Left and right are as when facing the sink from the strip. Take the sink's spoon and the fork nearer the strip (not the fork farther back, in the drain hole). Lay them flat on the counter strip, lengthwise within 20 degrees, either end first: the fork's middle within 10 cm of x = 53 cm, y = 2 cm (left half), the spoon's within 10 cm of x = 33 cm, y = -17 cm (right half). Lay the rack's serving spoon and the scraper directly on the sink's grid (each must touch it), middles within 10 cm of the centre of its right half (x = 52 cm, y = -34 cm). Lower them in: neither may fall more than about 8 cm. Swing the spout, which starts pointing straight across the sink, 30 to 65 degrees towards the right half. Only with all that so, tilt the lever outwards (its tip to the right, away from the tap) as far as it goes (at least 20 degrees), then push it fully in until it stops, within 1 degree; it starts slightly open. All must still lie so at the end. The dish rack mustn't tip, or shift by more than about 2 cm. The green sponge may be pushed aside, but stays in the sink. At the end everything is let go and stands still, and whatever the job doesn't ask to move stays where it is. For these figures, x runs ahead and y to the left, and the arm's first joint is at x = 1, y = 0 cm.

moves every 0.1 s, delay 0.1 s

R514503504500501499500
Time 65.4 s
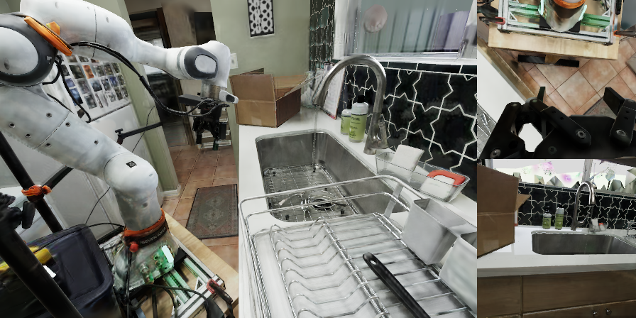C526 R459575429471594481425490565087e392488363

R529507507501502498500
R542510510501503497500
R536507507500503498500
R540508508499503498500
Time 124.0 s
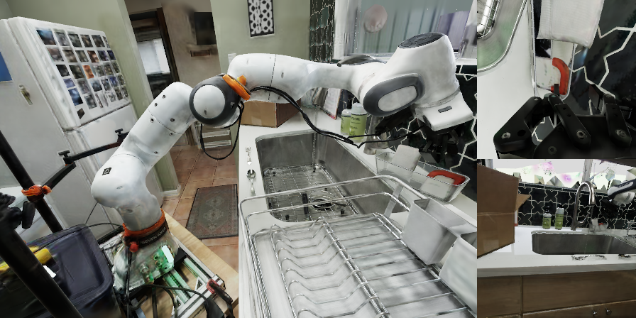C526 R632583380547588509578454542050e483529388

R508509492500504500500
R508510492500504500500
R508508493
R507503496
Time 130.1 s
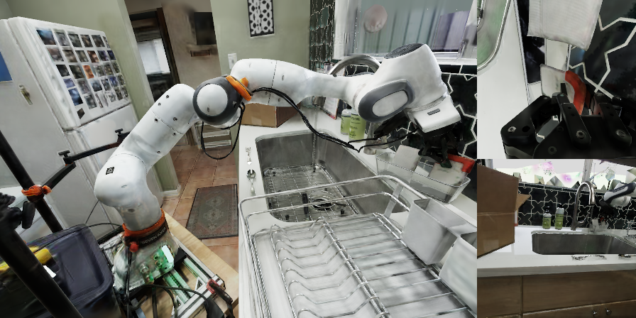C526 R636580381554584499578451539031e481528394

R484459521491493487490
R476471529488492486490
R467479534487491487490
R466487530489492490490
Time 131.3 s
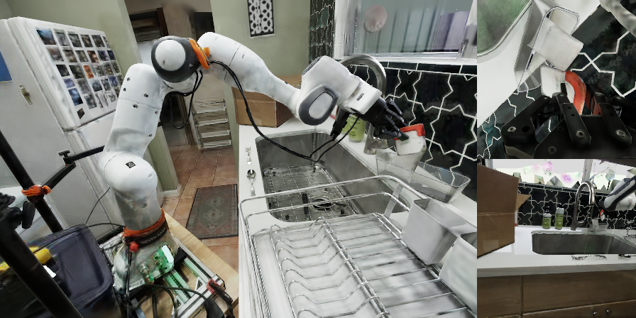C526 R613571400577563489550451571030e456504411

R466523511490495502490
R465527512489494503490
R473520512492495502490e486495509
R475523512492495503490
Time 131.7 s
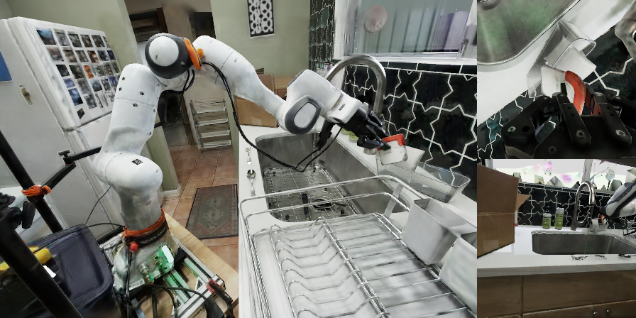C526 R602580403576564486548461579030e451503415

R476525511492495504490
R474530512492495505490
R480522512494497503490
R482525514493497504490
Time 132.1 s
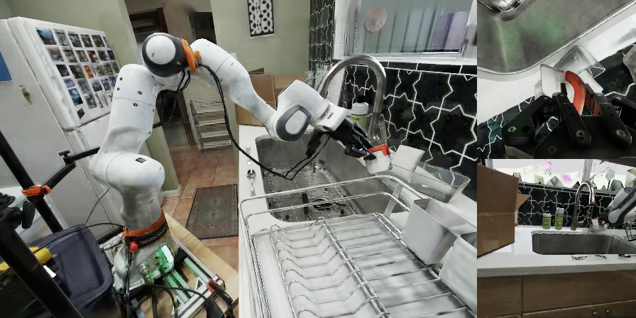C526 R595588405573567485546468583030e448503418

R483528514492496504490
R482534515491496506490
R488527512493497504490
R489529512493497505490
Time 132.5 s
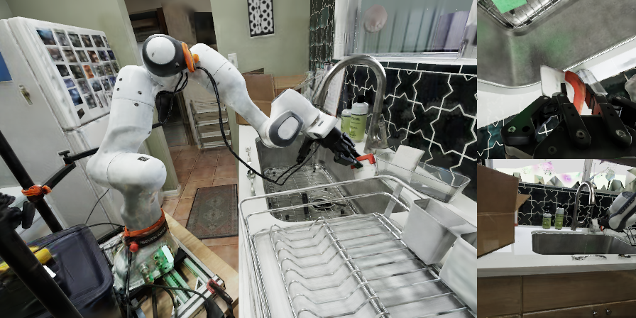C526 R588598409569570483545477586030e446504422

R489531513492497507490
R487536516491496509490
R491529514493497507490
R492531517493497509490
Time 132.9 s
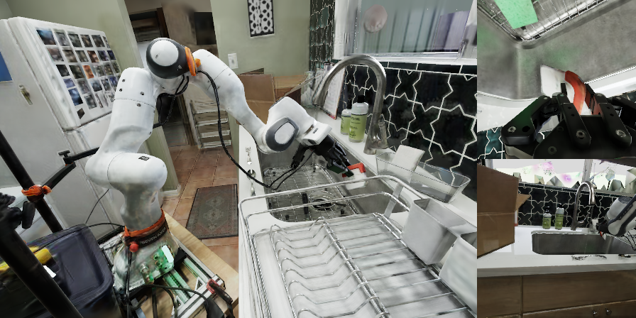C526 R583606411565573481543485589030e445506425

R491535517493497511490
R490540520493496512490
R496530517494496509490
R499531517493496510490
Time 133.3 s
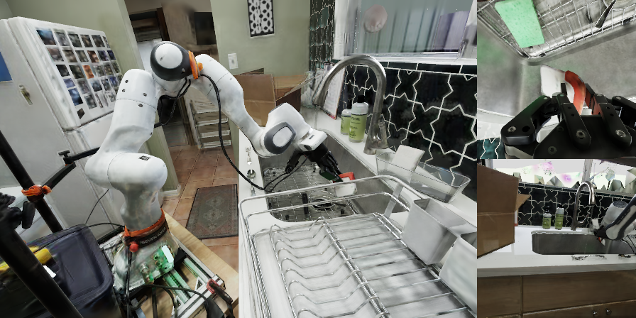C526 R577617416558579479542493590030e446508428

R500535516492496512490
R499540519492495515490
R503530515494496511490
R504531515493496512490
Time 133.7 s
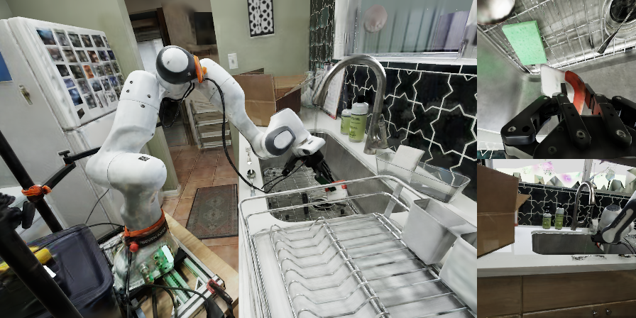C526 R573628420547585476539504592030e449512430

R503535515493496514490
R503535516493496515490
R503539517492495518490
R504542517491495520490
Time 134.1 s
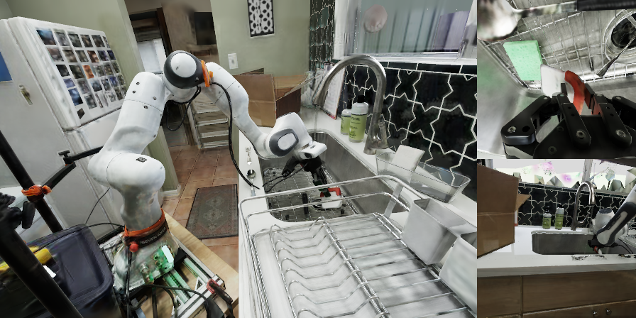C526 R570638424534590473534515593030e453516430

R507533513493496516490
R510532511493496516490
R509531508493496518490
R510526507494497515490
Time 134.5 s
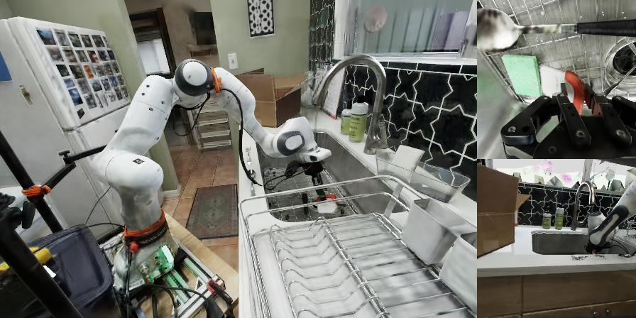C526 R568646426521593468528526593030e458521431

R512524507496498510490
R511523506498499505490
R509523505498499503490
R507521505
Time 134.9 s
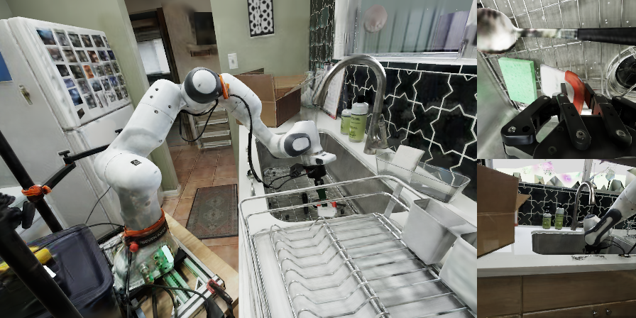C526 R569652426515593466524530592030e462527431

R507518505
R508515505
R509514505
R509514504
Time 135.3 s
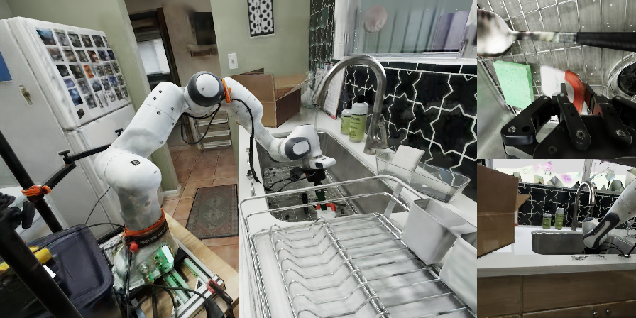C526 R569655426514593465524531592030e463529432

R509514504
R509512505
R509509505
R509507506501500500514
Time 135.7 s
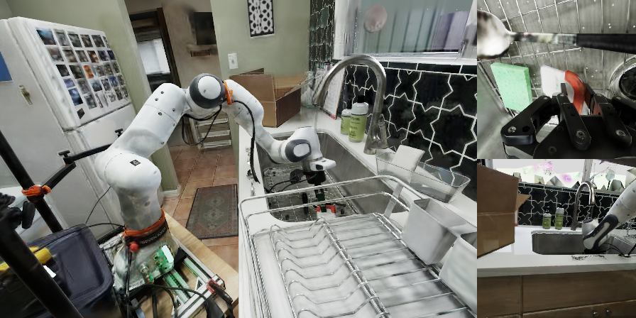C526 R569657426513593465524532592030e464530432

R509506506501500500513
R509505505501500500513
R509505505501500500505
R508505504
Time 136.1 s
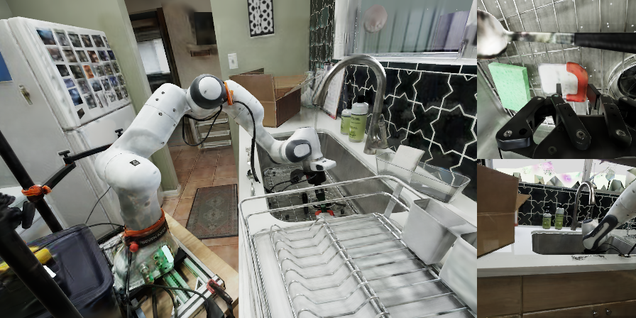C526 R570658427514593465524531592043e465531432

R505504502
R502503501
hold
hold
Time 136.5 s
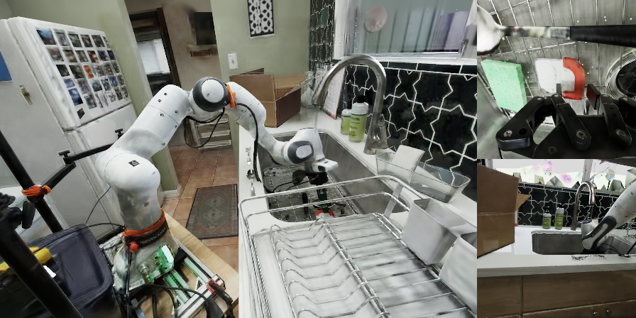C526 R572659428514593466523530592043e466533431

R498498500
R498498499
R498498499
R498498499
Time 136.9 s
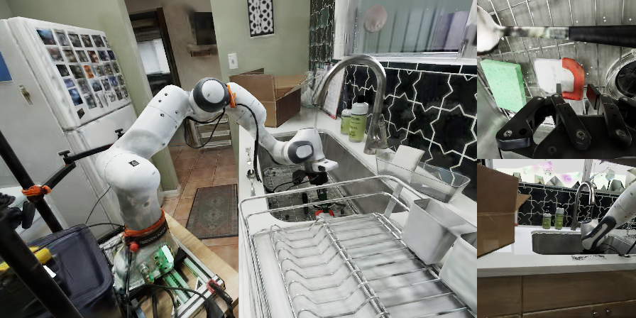C526 R572659428513593466523531592043e466533431

R498498499
R499498499
R499498499
R499498499
R499498499
R499498499
R499498499
R499498499
R499498499
R499498499
R498499499
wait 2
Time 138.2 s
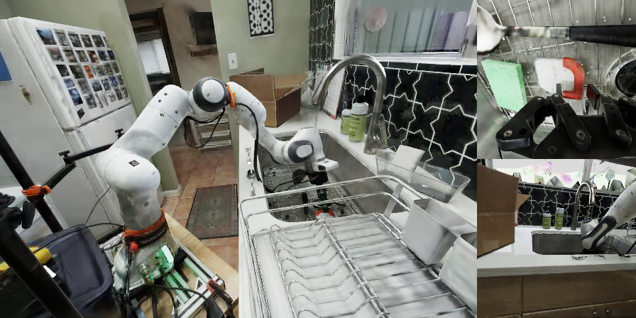C526 R572659428513593466524531592043e466533431

hold
hold
hold
hold
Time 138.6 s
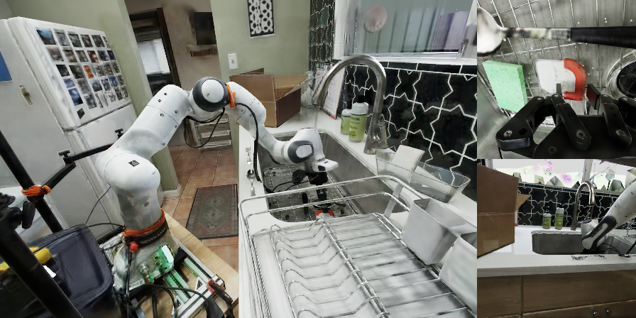C526 R571659427513593466524531592043e466533431

hold
hold
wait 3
R502482500499500497500
R502464502499499494500
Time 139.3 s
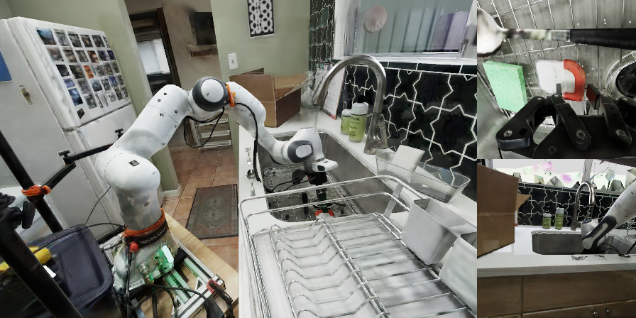C526 R571658427513593465523531592043e464531432

R498446514500499488490
R492436526500498483490
R485434538501498482493
R479437545501499483500
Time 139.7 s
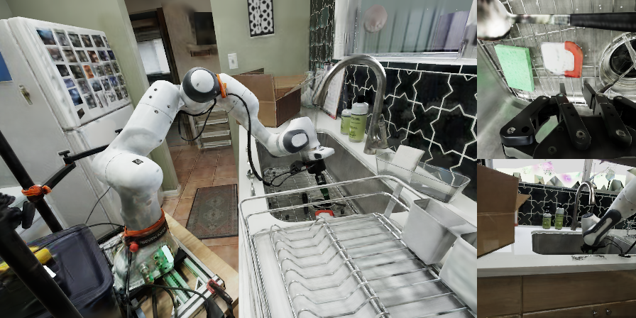C526 R572638435530588464526529592033e454522435

R478440547502499485500
R481442547501499486500
R485442546501499486500
R488442545501499486500
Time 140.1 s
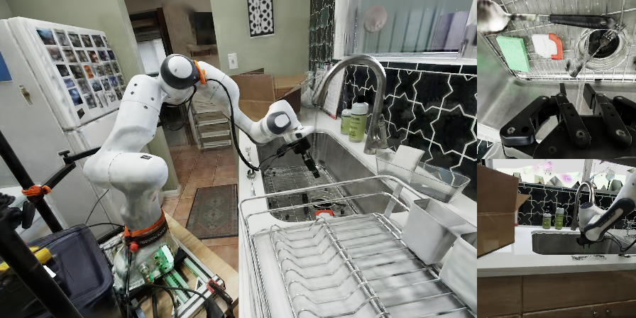C526 R567622449542584465528525593033e441514438

R490440544501499486500
R490438543501499486500
R492435540501498485500
R494432538501498484500
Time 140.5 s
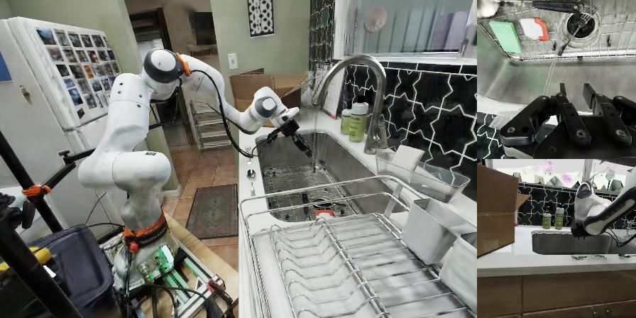C526 R564600464558575468528518594033e427509439

R498429531501498482500
R501426526501497481500
R506424516501496480500e472490494
R511423511502495479500e475491494
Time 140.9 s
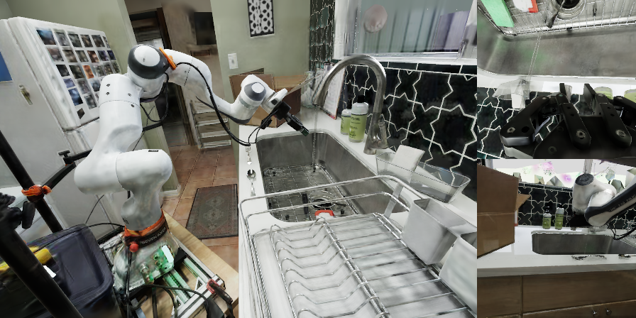C526 R564581471570564470528514595033e419506438

R516424502503494479500
R519424496504493479500
R522426489504492480500
R524427485503492479500
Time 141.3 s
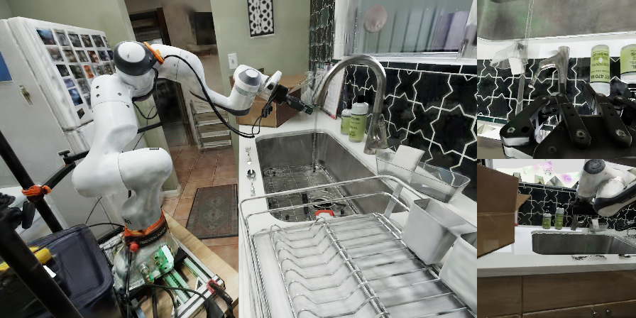C526 R571555467585547477524504597033e413504436

R517449492502494485500
R510470500500496490500
R503485510499497494500
R500491514499498495500
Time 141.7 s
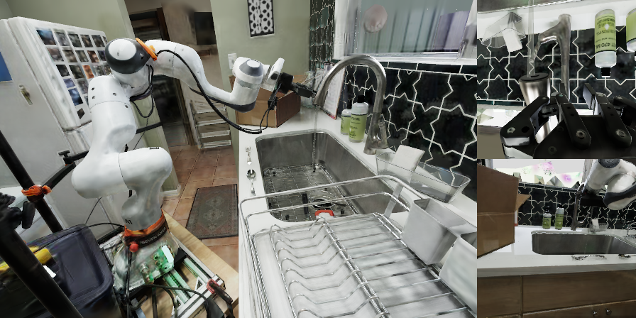C526 R574547463589542481521500598033e412503435

R500491513499498495500
R501491511499499495500
R501491508499499496500
R502493505499500497500
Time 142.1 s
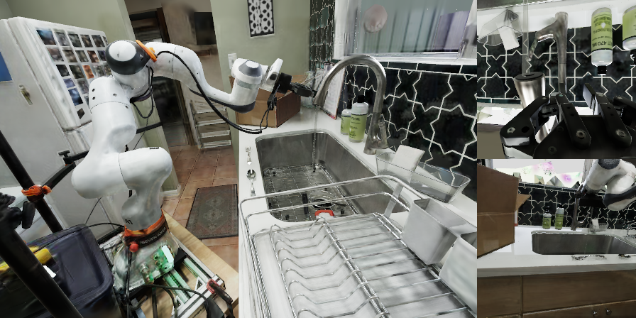C526 R573546466590539481520500598033e411505437

R502494503
R502496502
R502497501
R502499500
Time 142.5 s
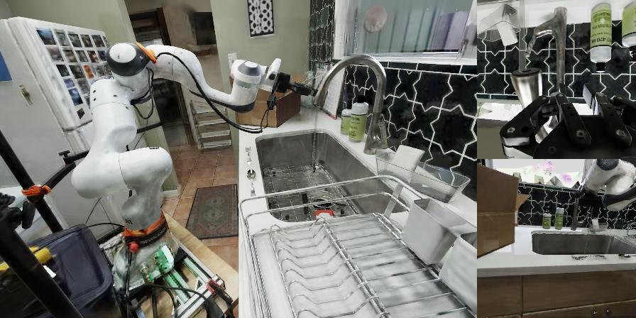C526 R573545466591537481520501598033e410506438

hold
hold
hold
hold
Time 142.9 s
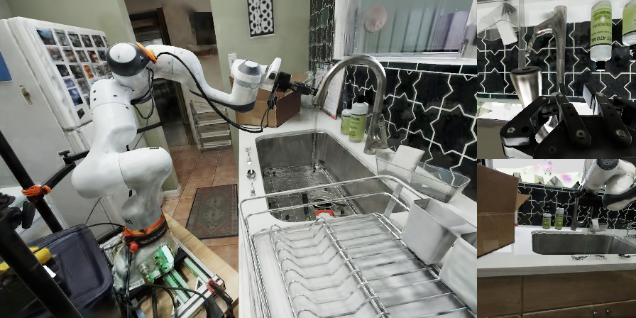C526 R574544466591537481520501598033e410506438

hold
R500502502
R500502502
R500502502
R500502501
hold
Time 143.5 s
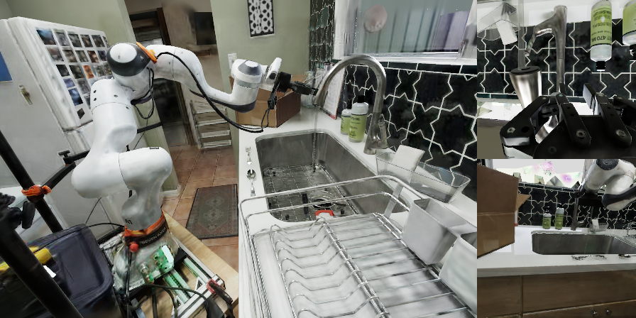C526 R574545466591537481520501598033e410506438

hold
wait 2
R500502485
R501504470
R501504469
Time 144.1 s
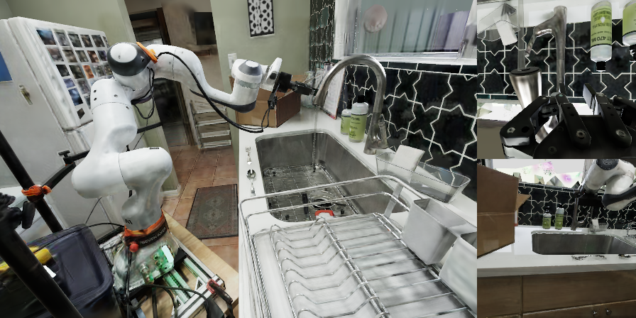C526 R575545464591537480521500598033e411505437

R500504462
R499503458
R497502464
R498502460
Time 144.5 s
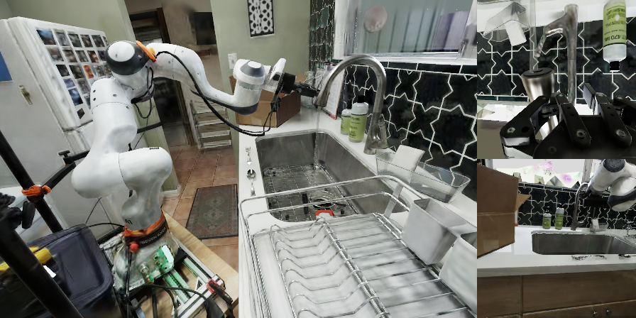C526 R576545454591537480522500598033e411504436

R500502457
R499502464
R503502460
R506502457
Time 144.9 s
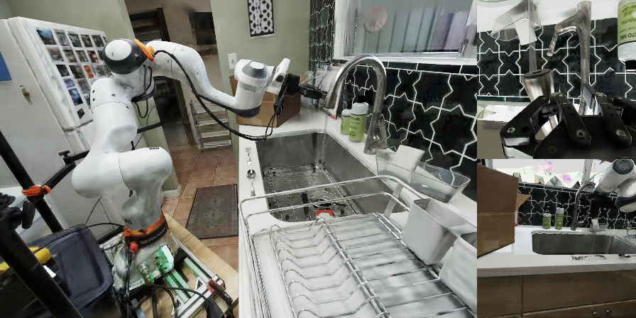C526 R578546443591538480522499598033e413503435

R505501465
R509501461498498501500
R512500459498498501500
R509500467498498501500
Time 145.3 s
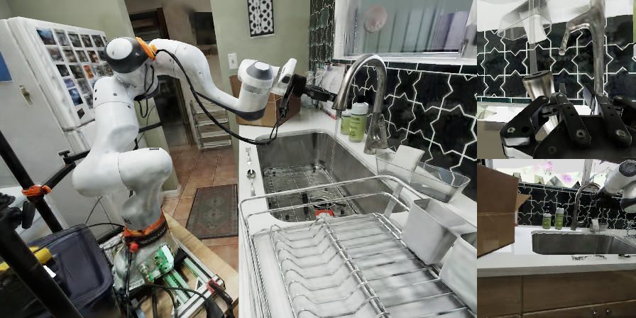C526 R581546434590538480522499597033e417502433

R512501467498497500500
R513502471498497501500
R515503473498497501500
R511502481498498501500
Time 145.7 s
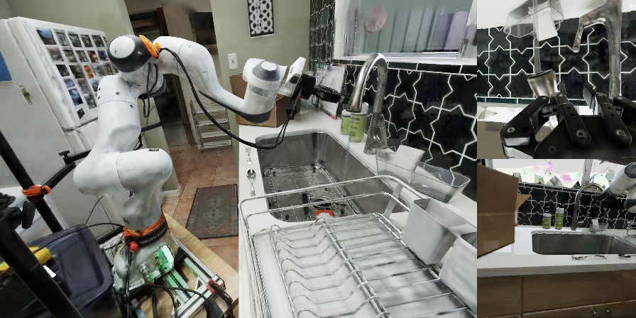C526 R586546423590538480522499597033e422501431

R511500485498497500500
R510499489498497500500
R510499490498497500500
R510499490498497500500
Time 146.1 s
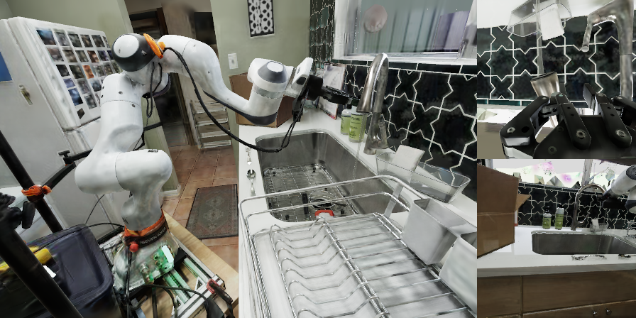C526 R589546420590538480522498597033e426501430

R509499491498497500500
R508499492498497500500
R507499492497498500500
R506499492497498500500
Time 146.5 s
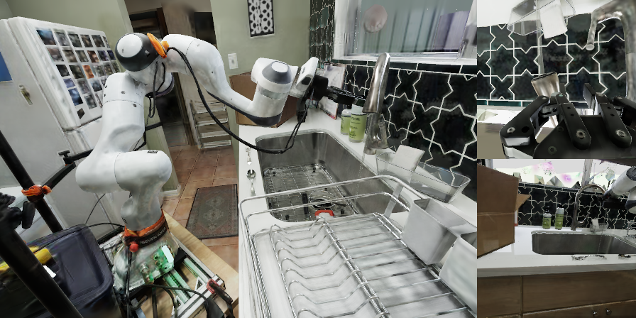C526 R592546418590538480522498598033e428501429

R505499494497498500500
R503499495497497500500
R502499497497497500500
R501499498497497501500
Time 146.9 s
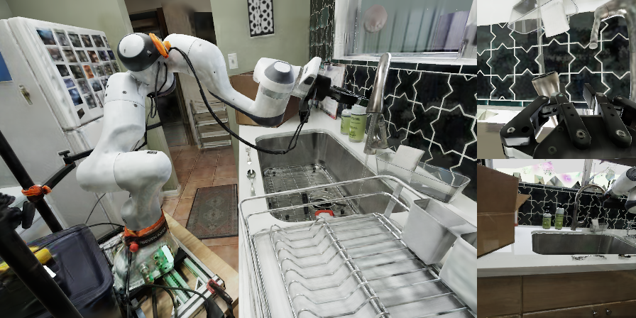C526 R593546417590538480522498598033e430502429

R500499498498498501500
R500500498498498501500
hold
hold
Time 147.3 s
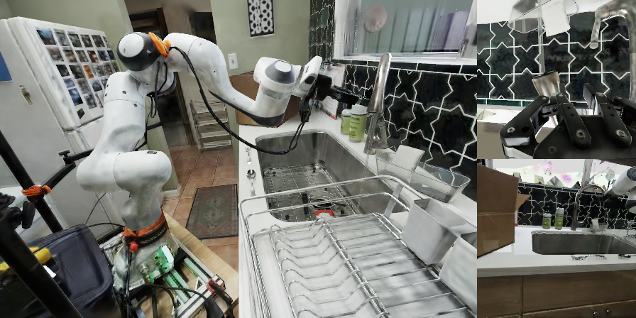C526 R593546416590538481521500598033e430501428

hold
hold
hold
hold
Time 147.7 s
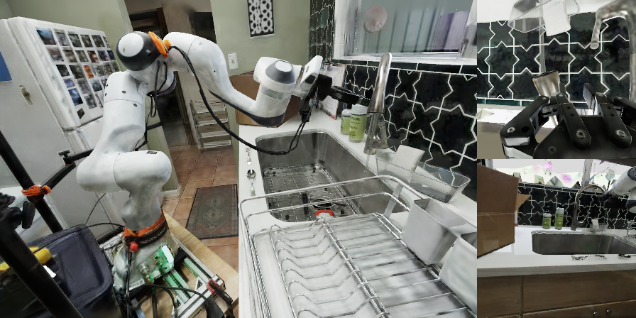C526 R593546416591538481520500598033e430501429

R500506514503505498500
R500512527507510496500
R500512530508512495500
R507519530509517493500
R515525525510520491500
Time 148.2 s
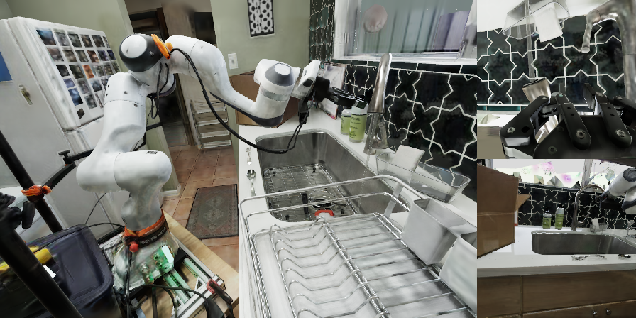C526 R593551424589539477528491596033e431506433

R523531519512523490506
R529535514512524489506
R525525508508518491500
R526525507508518490500
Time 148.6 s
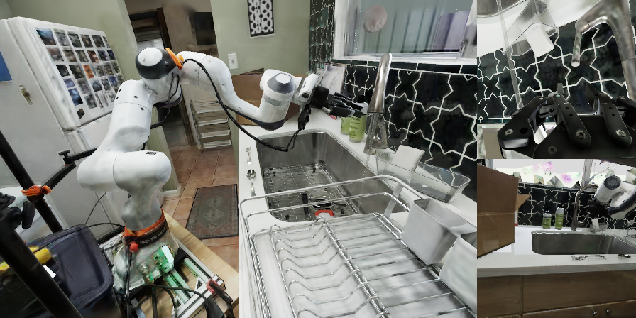C526 R598560429586538466543480588039e434514441

R527526508510520490500
R522520508508516492500
R525523509508515492500
R526524506508515492500
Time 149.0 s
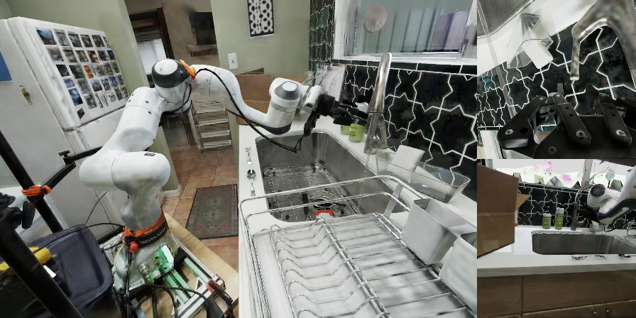C526 R605568431582537456555470578039e441525445

R525523504507514492500
R525519500505510493500
R523515497503507495500
R520512495502506496500
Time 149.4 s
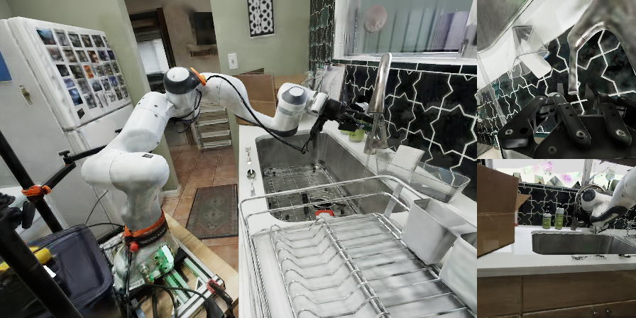C526 R612572430580536452559464572039e447530446

R516510496501505497500
R513509498501504497500
R510509500501503497500
R509510500501503497500
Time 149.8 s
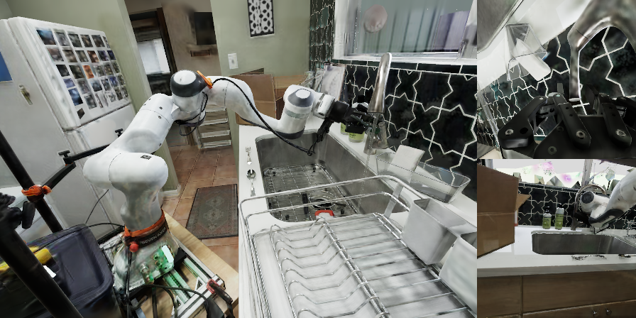C526 R615573427580536451560464571039e451533445

R507510501501503497500
R507510501501503498500
R508510501502503498500
R506509502502503498500
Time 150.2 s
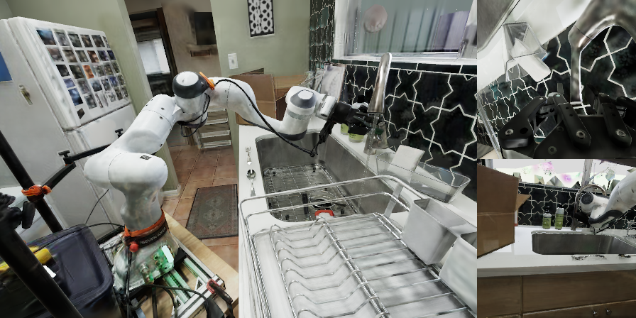C526 R617574426580536451560464571039e453534444

R504508502501503498500
R502508503501503498500
R501508504501503498500
R501508504501503498460
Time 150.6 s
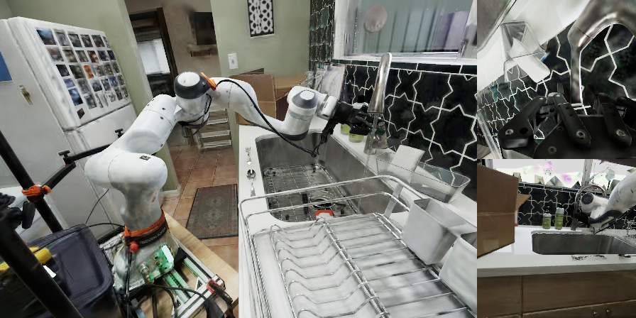C526 R618574426580536451560463571038e454535444

R501508504501503498460
R501507504500502498463
R501505502500502498473
R500501500500501499482
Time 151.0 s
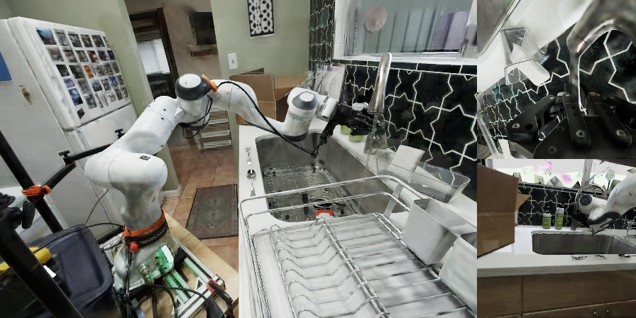C526 R618576427579535450561463570017e454536444

R500501500500501499482
R500501500500500499482
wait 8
R502503497506498500490
R503504493511496501490
R505507490517493503490
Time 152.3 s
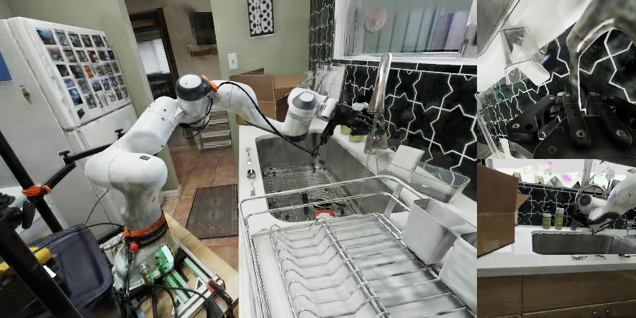C526 R618576426579536450561460568018e455535443

R505508488520490504490
R503507492517490504490
R500506496516489505490
R498504500514489505490
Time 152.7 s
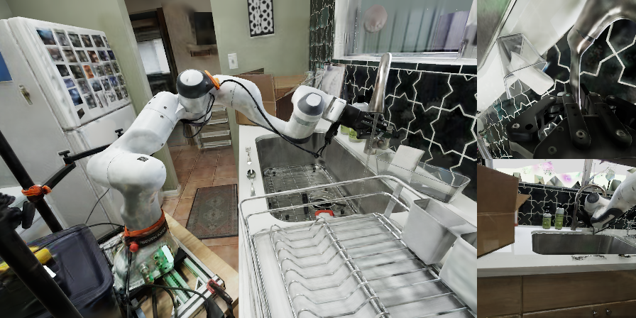C526 R621578422581544460559450564017e458530438

R497504501514489505490
R496503501511490504490
R497505499511490503490
R497507497512490502490
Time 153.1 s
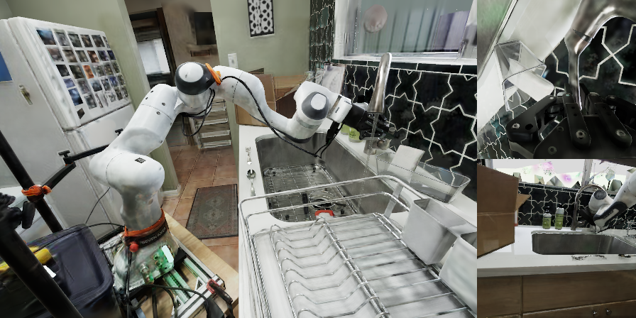C526 R622579422582550471555445562018e460524431

R498508495512491501490
R497508495510493501490
R497508495507496501490
R496508494505498501490
